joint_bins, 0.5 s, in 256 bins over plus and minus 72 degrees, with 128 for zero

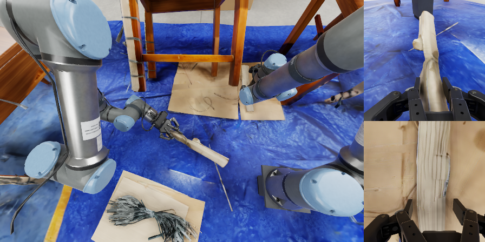R joints -67 -127 -125 -12 88 18, 518 -367 26, 10 1 -100, 7 -100 0, 68. L joints -100 -135 -144 -17 33 119, 203 36 53, -38 -78 -49, -90 43 0, 38. Camera -12 -47 812, 37 9 -92, 11 -99 -5

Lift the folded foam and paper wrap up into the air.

128 130 128 126 128 128 217 147 128 148 45 125 189 0
